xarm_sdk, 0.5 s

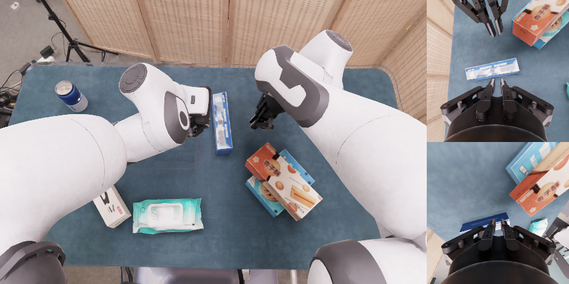R 616 -92 130, -19 38 -91, -98 -4 19, 14. L 601 61 124, 19 -37 -91, -98 -6 -18, 14. Camera 262 -13 864, 35 5 -94, 13 -99 0
right.set_servo_cartesian([615.7, -92.2, 129.7, 168.0, 22.2, -92.4])
right.set_gripper_position(140)
left.set_servo_cartesian([600.5, 60.7, 124.0, -168.9, -22.2, -90.8])
left.set_gripper_position(143)

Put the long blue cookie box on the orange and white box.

right.set_servo_cartesian([653.9, -52.5, 102.4, 167.4, 22.3, -88.0])
right.set_gripper_position(141)
left.set_servo_cartesian([625.1, 74.7, 103.2, -167.7, -22.6, -87.4])
left.set_gripper_position(145)
